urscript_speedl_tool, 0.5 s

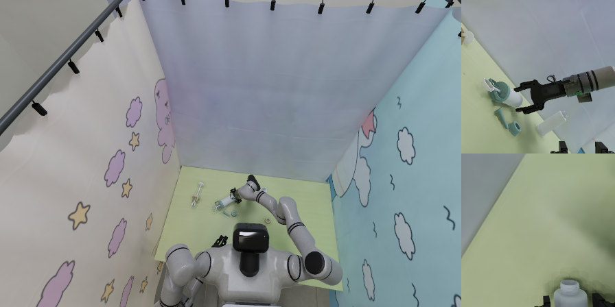R 1 1286 520, -21 94 27, 49 34 -80, 56. L -60 1190 252, 52 7 85, 51 -82 -25, 39. Camera 1321, -1 84 55, 100 2 0

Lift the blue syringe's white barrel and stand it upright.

speedl(in_tool([0.004, 0.000, 0.012, 0.00, 0.00, 0.00]), a=5) # right
rq_move(29) # right
speedl(in_tool([0.000, 0.000, 0.000, 0.00, 0.00, 0.00]), a=5) # left
rq_move(92) # left
